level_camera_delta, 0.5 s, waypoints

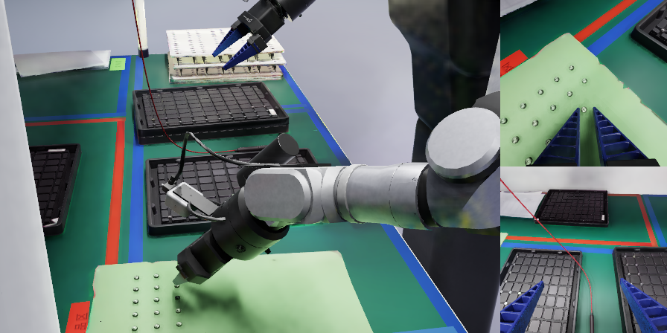R -61 386 1306, -78 58 -23, -27 2 96, 103. L -109 596 818, -60 71 37, 53 0 85, 20. Camera 616, 0 44 90, 100 0 0

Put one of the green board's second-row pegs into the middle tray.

R500500500 L499509497500500500501
